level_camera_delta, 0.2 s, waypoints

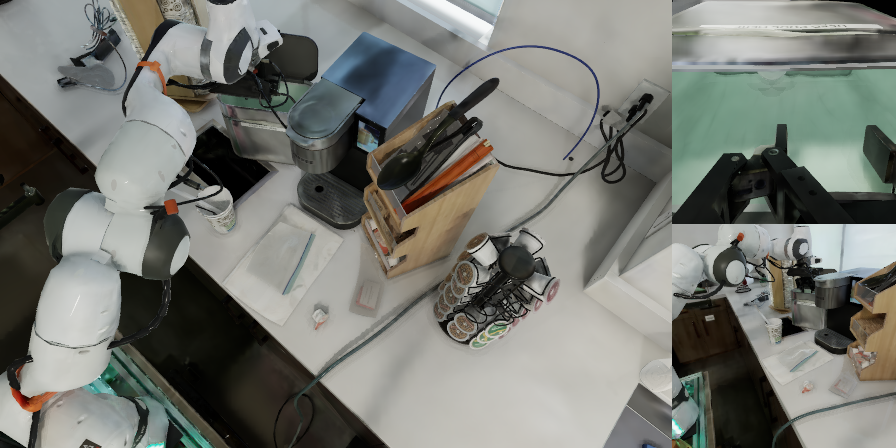R -202 864 813, 2 98 19, -98 -1 18, 58. Camera 1056, 0 89 46, 100 0 0

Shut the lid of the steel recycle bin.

R489427483507501502501
